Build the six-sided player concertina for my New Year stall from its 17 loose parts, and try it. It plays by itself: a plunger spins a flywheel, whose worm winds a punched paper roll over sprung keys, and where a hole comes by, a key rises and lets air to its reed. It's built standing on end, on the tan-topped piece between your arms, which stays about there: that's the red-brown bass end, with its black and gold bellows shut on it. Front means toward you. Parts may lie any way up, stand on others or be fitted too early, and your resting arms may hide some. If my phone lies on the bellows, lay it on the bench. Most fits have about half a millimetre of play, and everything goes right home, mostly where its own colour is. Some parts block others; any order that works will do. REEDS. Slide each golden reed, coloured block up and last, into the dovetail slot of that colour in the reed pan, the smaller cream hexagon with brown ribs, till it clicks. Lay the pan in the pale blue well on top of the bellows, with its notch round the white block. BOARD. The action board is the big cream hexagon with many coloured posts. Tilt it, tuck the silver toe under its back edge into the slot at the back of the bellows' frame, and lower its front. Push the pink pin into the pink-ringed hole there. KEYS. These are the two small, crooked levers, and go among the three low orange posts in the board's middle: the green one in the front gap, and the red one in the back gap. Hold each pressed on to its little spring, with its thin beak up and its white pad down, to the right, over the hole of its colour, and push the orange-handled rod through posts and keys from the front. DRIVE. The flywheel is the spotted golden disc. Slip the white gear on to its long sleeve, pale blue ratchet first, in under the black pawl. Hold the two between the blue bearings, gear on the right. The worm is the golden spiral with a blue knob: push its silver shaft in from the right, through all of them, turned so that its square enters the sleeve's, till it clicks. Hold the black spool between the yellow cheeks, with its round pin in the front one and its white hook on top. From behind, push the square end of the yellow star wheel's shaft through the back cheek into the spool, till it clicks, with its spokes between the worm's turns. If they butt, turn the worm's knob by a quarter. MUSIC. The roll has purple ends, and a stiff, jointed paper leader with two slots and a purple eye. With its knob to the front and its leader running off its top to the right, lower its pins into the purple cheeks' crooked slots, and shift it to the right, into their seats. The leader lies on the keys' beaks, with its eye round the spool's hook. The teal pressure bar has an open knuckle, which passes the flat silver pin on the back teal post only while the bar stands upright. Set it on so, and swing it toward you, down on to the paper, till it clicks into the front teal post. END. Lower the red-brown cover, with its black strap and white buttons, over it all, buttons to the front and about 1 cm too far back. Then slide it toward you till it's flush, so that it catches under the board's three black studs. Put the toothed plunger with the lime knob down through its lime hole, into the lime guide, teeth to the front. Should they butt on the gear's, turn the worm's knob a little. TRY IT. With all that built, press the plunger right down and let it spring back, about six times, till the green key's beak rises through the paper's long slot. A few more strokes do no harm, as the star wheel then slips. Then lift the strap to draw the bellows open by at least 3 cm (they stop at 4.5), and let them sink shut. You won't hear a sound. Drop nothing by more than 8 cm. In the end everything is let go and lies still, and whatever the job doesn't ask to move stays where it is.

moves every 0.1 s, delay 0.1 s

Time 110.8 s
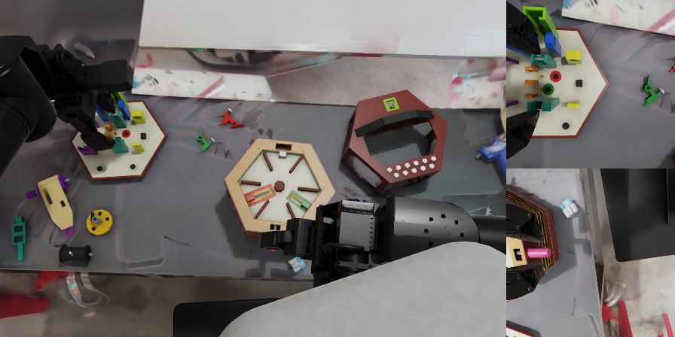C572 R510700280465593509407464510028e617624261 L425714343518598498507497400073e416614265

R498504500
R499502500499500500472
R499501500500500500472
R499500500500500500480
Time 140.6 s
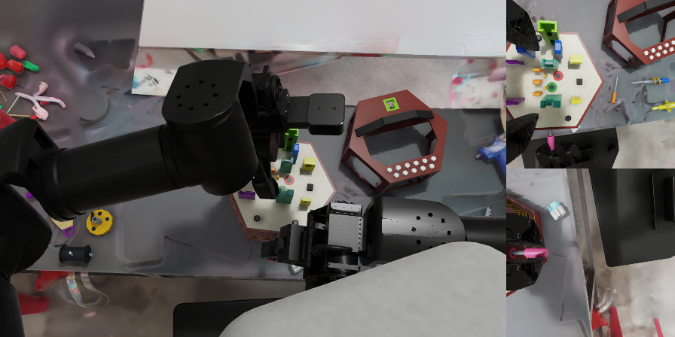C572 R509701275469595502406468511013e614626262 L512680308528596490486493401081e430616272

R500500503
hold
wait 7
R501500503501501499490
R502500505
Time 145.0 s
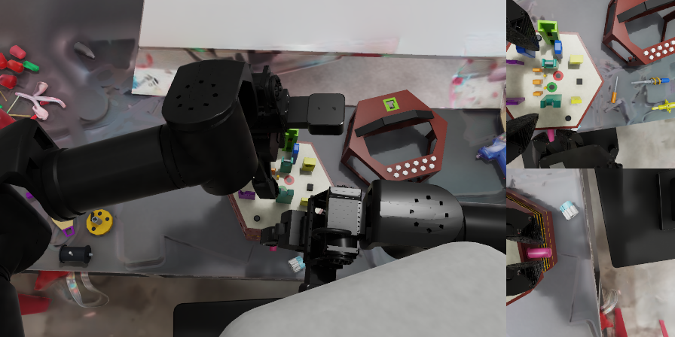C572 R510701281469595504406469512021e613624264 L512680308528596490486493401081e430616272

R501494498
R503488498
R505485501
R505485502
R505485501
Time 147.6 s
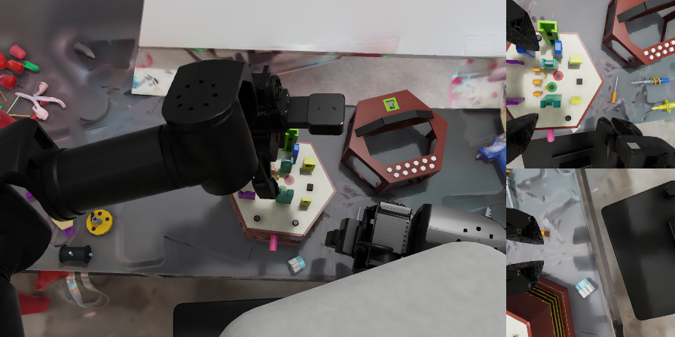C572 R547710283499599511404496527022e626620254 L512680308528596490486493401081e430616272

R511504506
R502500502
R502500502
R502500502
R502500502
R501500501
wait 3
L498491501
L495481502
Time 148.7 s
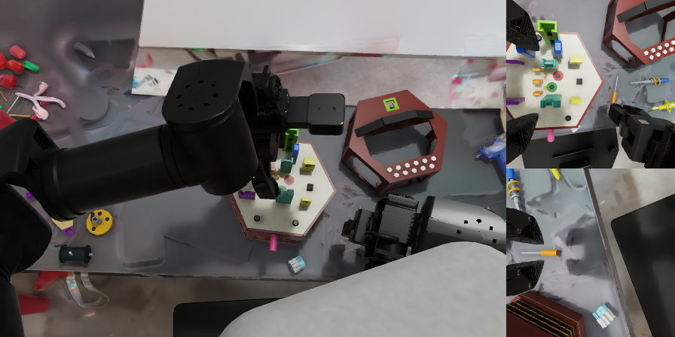C572 R553713287504599512404500529022e627619254 L512679308528596489486493401081e430615272

L497485503
L499494502
hold
hold
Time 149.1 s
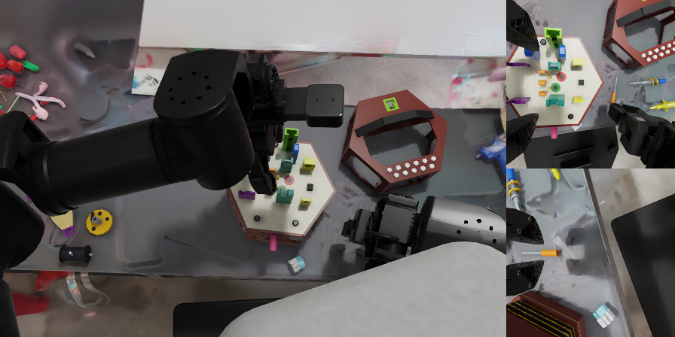C572 R553713287504599512404500529022e627619254 L511675309528596490486493401081e428613273

L498502497499500499500e496502497
L493505491496499495500e486508489
L485508485492498490500e472515477
L476509480489495486500e460519464
L468507478489493483500e452517453
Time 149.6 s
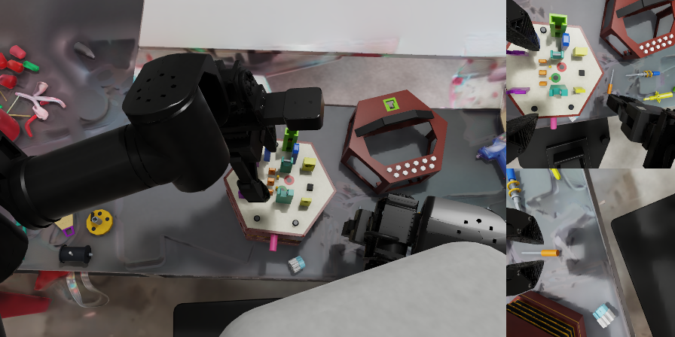C572 R553713287504599512404500529022e627619254 L508677304537591483487487402081e421616266

L461502478491492482500e447510444
L454495480494491483500e447500439
L453488482497490486500e451489439
L455482484499491488500e457478444
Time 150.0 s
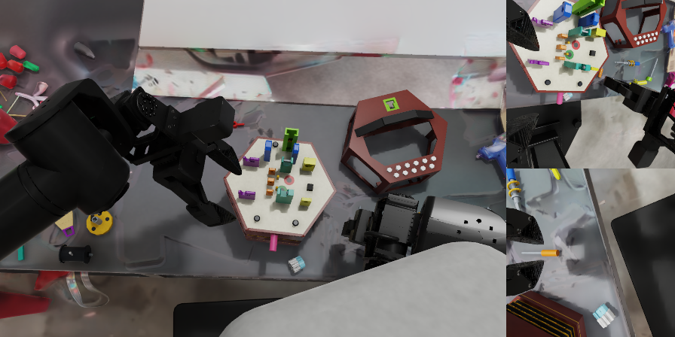C572 R553713287504599512404500529022e627619254 L493676294561576479492479402081e403619245

L461478485501494491500e465471453
L468479488502495494500e473469463
L479481491503497496500e482473474
L488489495e490482486
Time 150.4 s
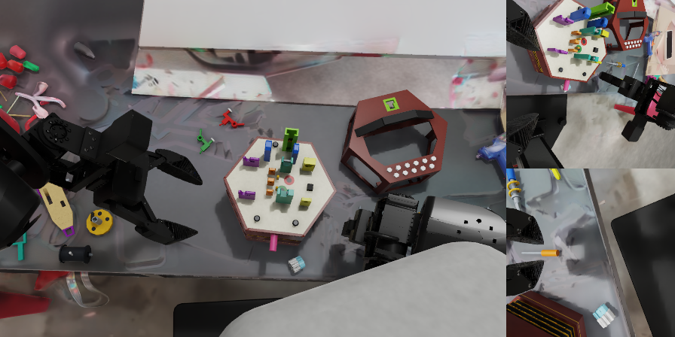C572 R553713287504599512404500529022e627619254 L480667288572568486498482402081e390609227

L495496497e496493495
hold
hold
hold
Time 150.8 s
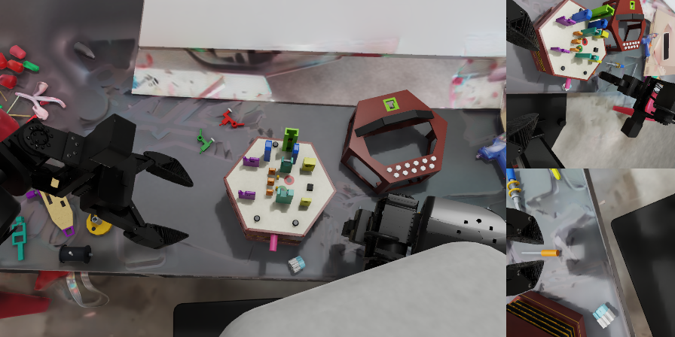C572 R553713287504599512404500529022e627619254 L478665287572568487499483402081e388605224

hold
L503503500500500499500e501504499
L509512499500498497500e503511497
L517524498499495494500e507522492
L522536495498492492500e510531485
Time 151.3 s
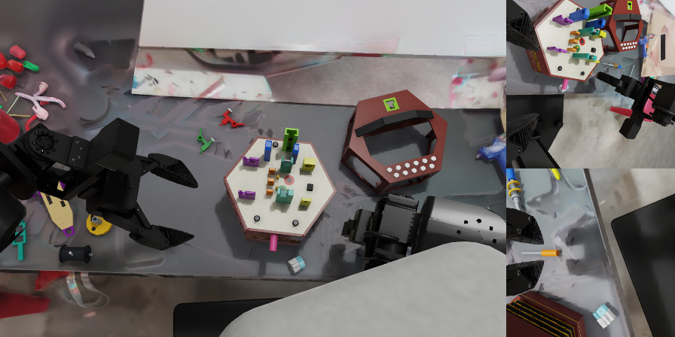C572 R553713287504599512404500529022e627619254 L481668287575566489500483401081e389609222

L526544491498489491500e514536478
L527550485496486491500e517538469
L525552480495484491500e520537461
L520553476494482493500e521532454
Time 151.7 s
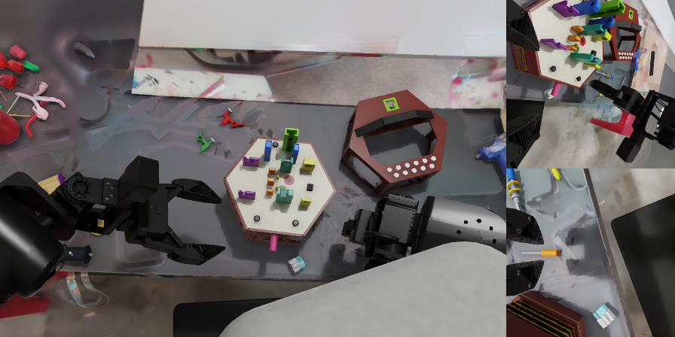C572 R553713287504599512404500529022e627619254 L491685284583556501514481403081e395621213

L513552472493481495500e522524450
L507547470493481496500e521517450
L502541470494483498500e519510455
L499532474494487500500e515505465
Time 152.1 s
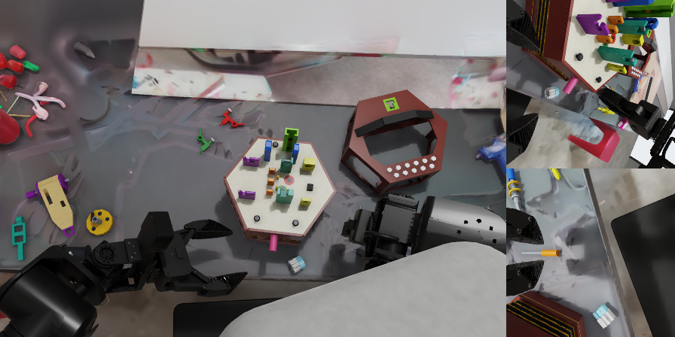C572 R553713287504599512404500529022e627619254 L497704275584550519536472411081e404631196

L498520483496492500500e509502478
L498508494499497500500e504501491
L498503499
L499502501
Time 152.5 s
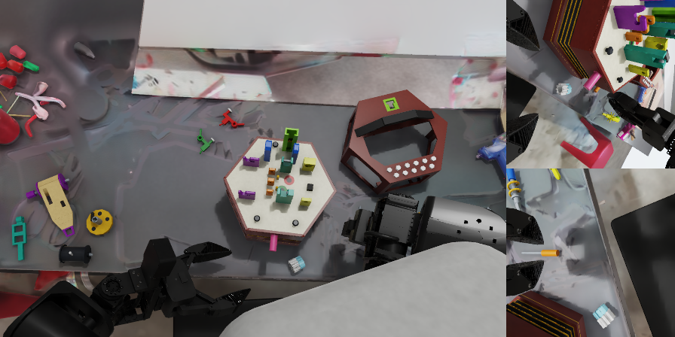C572 R553713287504599512404500529022e627619254 L497710269583550525544468416081e408632188

L499502500
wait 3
L517507500499499500500e510510501
L551517500e530529506
L565515499e536533509
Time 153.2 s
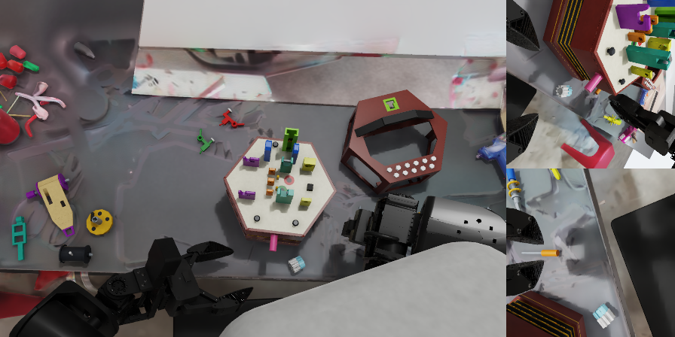C572 R553713287504599512404500529022e627619254 L501713270582552526546469417081e410634188

L542504499e521518506
L512500500
hold
hold
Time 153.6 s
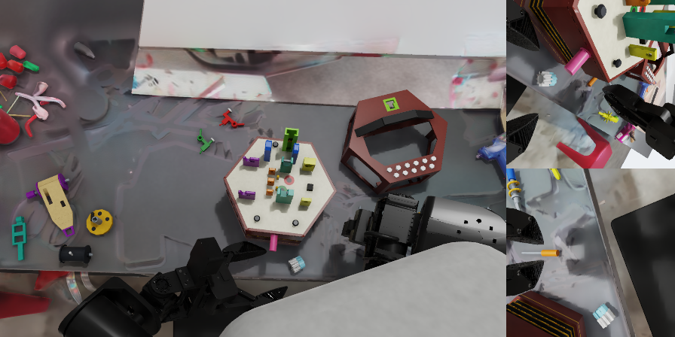C572 R553713287504599512404500529022e627619254 L514715270583550525545468417081e418641190

hold
R500506501500500500508 L500502500500501501464
R500511501500500500508 L501504500500501501464
R499515500499500500507 L502503501500500500471
R498516498 L503503500500500500487
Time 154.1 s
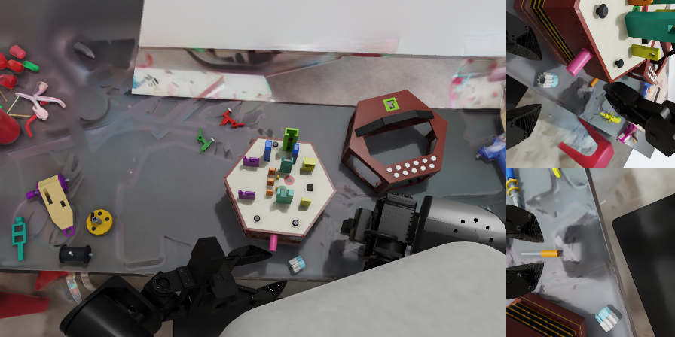C572 R554716288504599513404500530028e627619254 L514716270582551525545468417053e418642191

R499516499 L503502501
R499516499 L503503501
R499513499 L502502501
R498512499 L504503501
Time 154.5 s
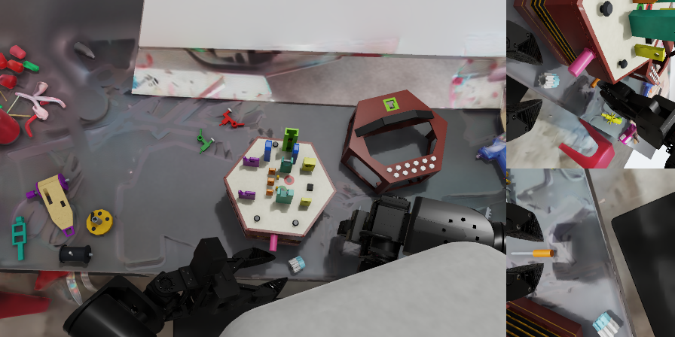C572 R554722288504599512405500530030e625621254 L515718270582552525545468417046e419642191

R498512499 L504505501
R499512499 L505505501
R499509498 L504504501
R499504498500500500470 L505504501
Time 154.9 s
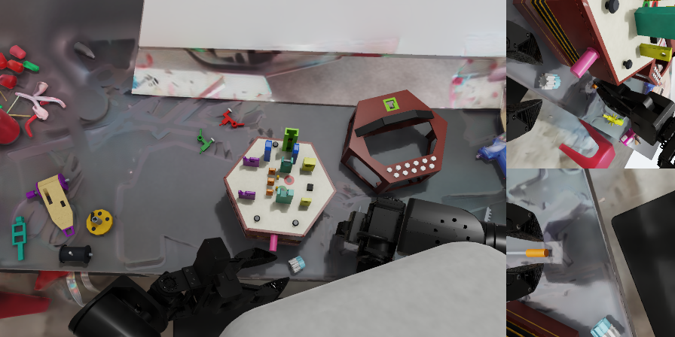C572 R554726289504599512405500530030e624623254 L516720271582552525545468417046e420643192

R498501498500500500470 L505505501500501500500
R498501498500500500479 L505506501
R498500498500499500489 L504503502
R498500498499499501489 L504503501
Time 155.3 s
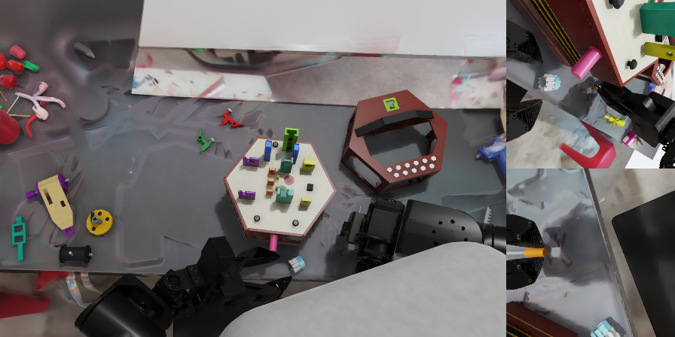C572 R554727289504599513405500530011e623623254 L517722271582552524545468416046e422645193

R498500498499500501489 L505503501
L505503501499500500500
L505502501
L504502501
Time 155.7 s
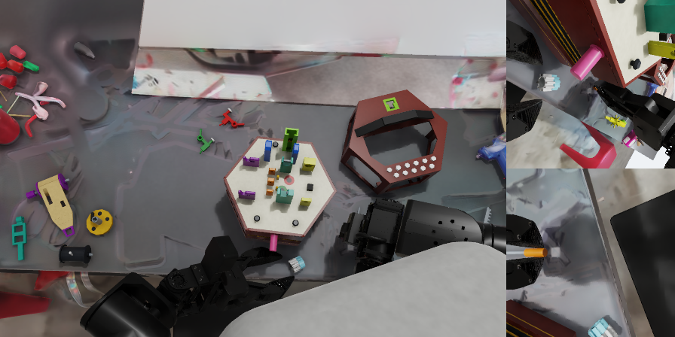C572 R553727288504599512404500530011e623623254 L519723271582552524545468416046e423646194

L504503501
L504503501
L505502502
L505501501
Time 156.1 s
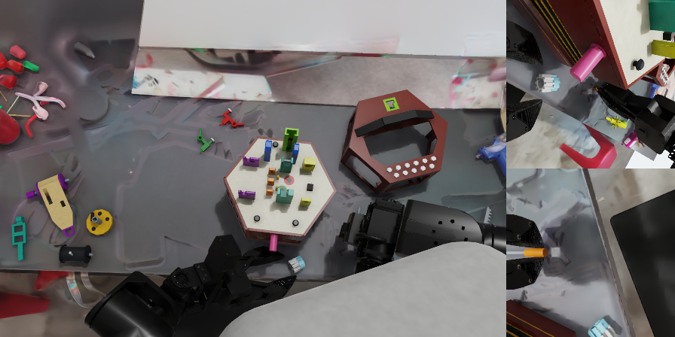C572 R553727288504599512404500530011e623623254 L520724272582552524545468417046e425647194

L505501501
L505502501
L505502502
L505502502
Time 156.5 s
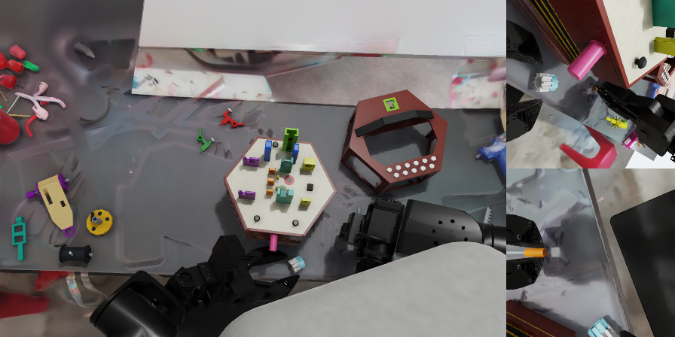C572 R553727288504599512404500530011e623623254 L522725272582552524545468417046e426647195

L503501502
L502500501500500500460
L501500500500500501460
L501500500500500501464
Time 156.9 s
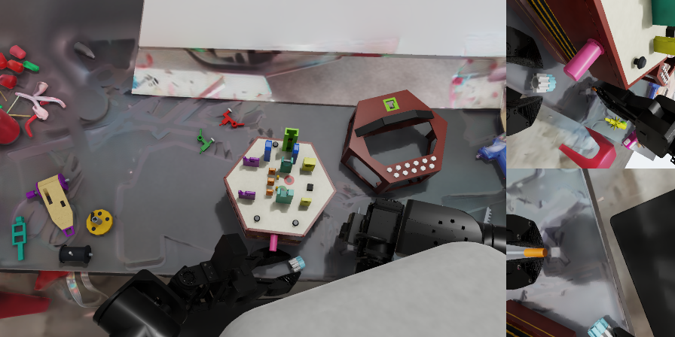C572 R553727288504599512404500530011e623623254 L522726272582552524545468417031e427648196

L501499500501500500476
L501499500501500499476
L500500500500500500476
hold
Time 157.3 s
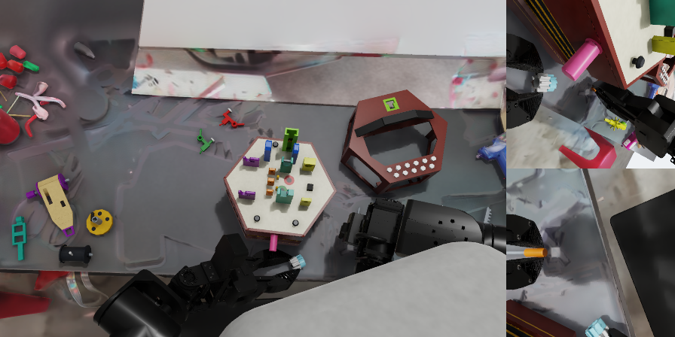C572 R553727288504599512404500530011e623623254 L522726273582552524545468416026e427648195

hold
hold
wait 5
L495488501
L490476501
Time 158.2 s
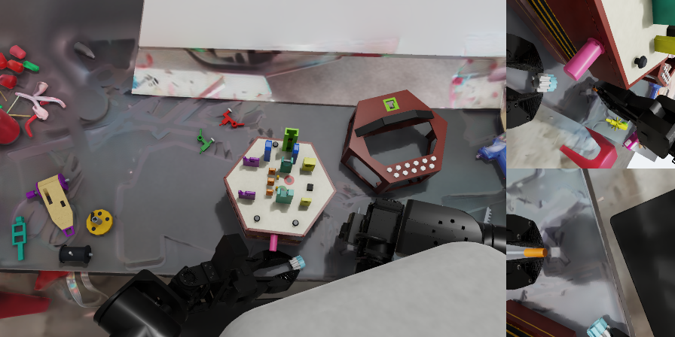C572 R553727288504599512404500530011e623623254 L522725272582552524545468417026e426647195

L476480505
L466490506
L460497507
L472498505
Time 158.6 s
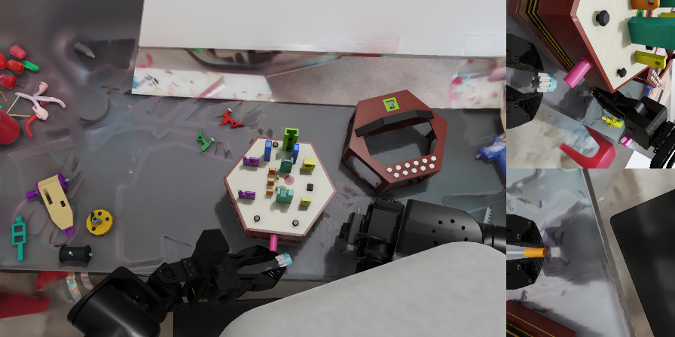C572 R553727288504599512405500530011e623623254 L513719273582552524545468416026e419643194

L472497506
L468496505
L460496508
L472499505
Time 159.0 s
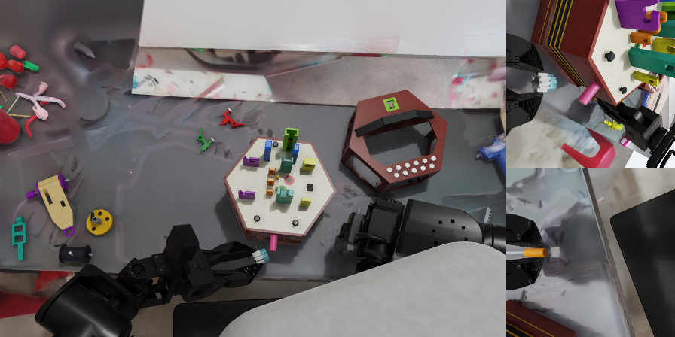C572 R553727288504599512405500530011e623623254 L502717275582552524544468416026e413639194

L474500504501504507490
L472498503503509513490
L468495508505511517490
L469494508505511516490
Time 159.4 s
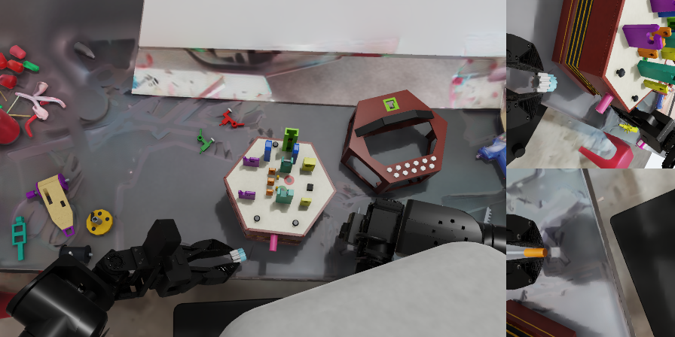C572 R553727288504599512405500530011e623623254 L490717276577561519542475413026e406634197

L470495506505512516490
L470496505505511516490
L471495505505511516490
L471496505504511516490
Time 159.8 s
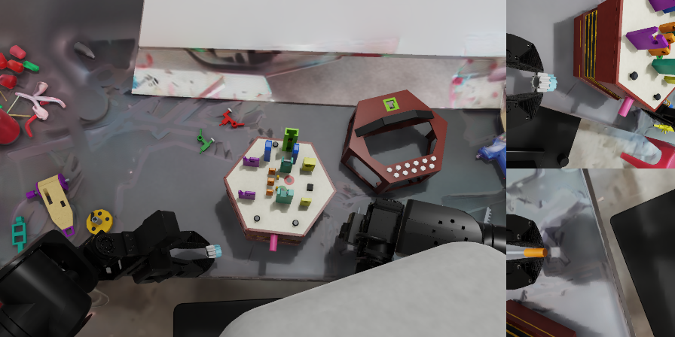C572 R553727288504599512405500530011e623623254 L478715277563577512531489406026e399627204

L471496505504511516490
L471495505505511516490
L471495505504511516490
L471496505504511516490
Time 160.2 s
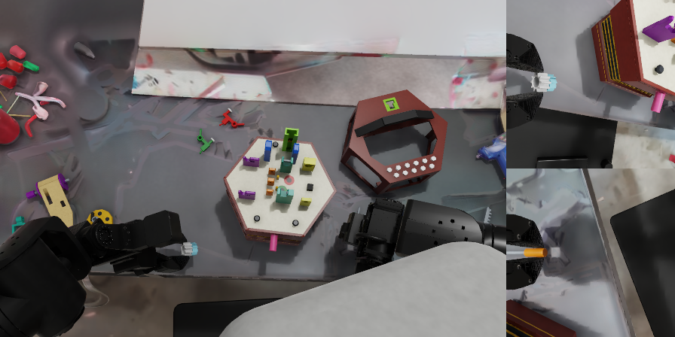C572 R553727288504599512405500530011e623623254 L466714279545589508517500402026e394621210

L471496506504511516490
L471496505504511516490
L471496506504511516490
L471496505504511516490
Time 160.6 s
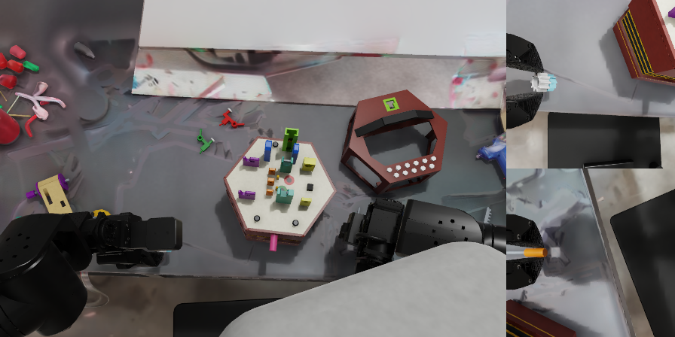C572 R553727288504599512405500530011e623623254 L454712281524597507501507400026e392616215

L472497506504511515490
L472497507504511515490
L471498509504510516490
L471499509504510516490
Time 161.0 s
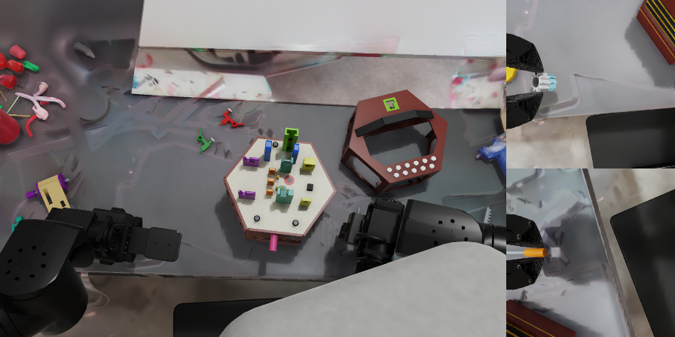C572 R553727288504599512405500530011e623623254 L442710284503599510483511402026e391614218

L472500510503510516490
L472500512503510516490
L473500515504511516490
L475501514504510515490
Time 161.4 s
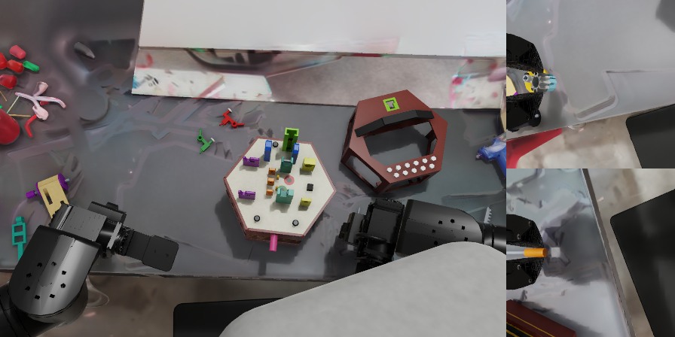C572 R553727288504599512405500530011e623623254 L431710288482597517465510407026e391614220

L484501508502505509490
L486501507501505508490
L485500509502506509490
L485501508502505509490
